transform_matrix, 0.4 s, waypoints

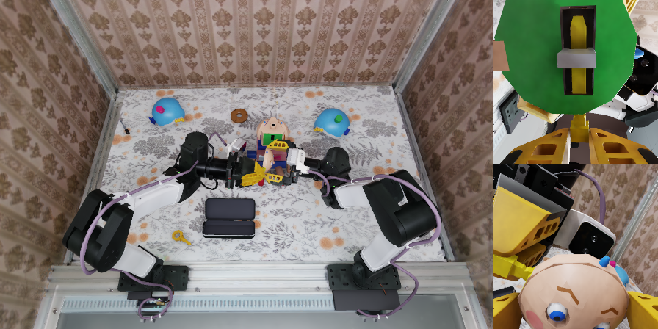R 280 -34 210, 18 98 6, 91 -19 37, 70. L 228 -9 226, -11 -99 -11, 13 -12 98, 11. Camera -154 6 958, 49 2 -87, 0 -100 -3
right matrix: -0.379 0.907 0.182 0.280 0.009 -0.193 0.981 -0.034 0.925 0.373 0.065 0.210; gripper: 0.070
left matrix: 0.986 0.126 -0.108 0.228 -0.092 -0.123 -0.988 -0.009 -0.137 0.984 -0.110 0.226; gripper: 0.011

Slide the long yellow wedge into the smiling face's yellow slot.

right matrix: -0.381 0.908 0.171 0.279 0.008 -0.182 0.983 -0.034 0.924 0.376 0.063 0.210; gripper: 0.029
left matrix: 0.986 0.130 -0.102 0.237 -0.084 -0.131 -0.988 -0.010 -0.142 0.983 -0.118 0.224; gripper: 0.000
